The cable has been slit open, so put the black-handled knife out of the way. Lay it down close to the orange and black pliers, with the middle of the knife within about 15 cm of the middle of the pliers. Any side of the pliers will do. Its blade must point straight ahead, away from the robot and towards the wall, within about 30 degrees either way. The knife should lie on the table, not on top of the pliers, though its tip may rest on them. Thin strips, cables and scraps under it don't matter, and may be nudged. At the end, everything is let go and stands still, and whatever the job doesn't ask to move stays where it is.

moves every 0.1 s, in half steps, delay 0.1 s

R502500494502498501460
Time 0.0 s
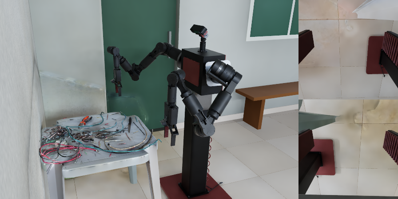C520 R437689786502600499467502594087e470656827 L527687585498600502468498595086e574660572

R503498486503496503460
R511498457500484506468
R520498433497472508488e491490490
R530498400495460509505e488486481
R537498381493450512500
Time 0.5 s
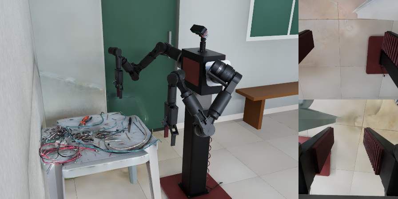C520 R441689774497600499449499586044e469655823 L527687585498600502468498595086e574660572

R541498368490446511500
R543498364488444510500
R543496364488446510500e494484453
R545496365487446508500e491482454
R546496366487444508500
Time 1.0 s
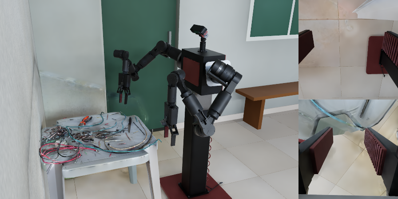C520 R452690740491599486413499550044e468653812 L527687585498600501468498595086e574660572

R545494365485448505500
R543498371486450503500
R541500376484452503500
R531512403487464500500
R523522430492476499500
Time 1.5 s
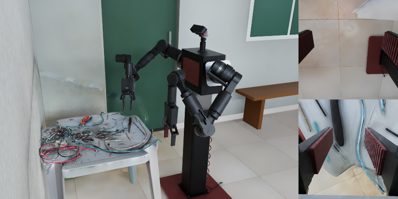C520 R461691710498596471400500506044e469651801 L527687585498600501468498595086e574660572

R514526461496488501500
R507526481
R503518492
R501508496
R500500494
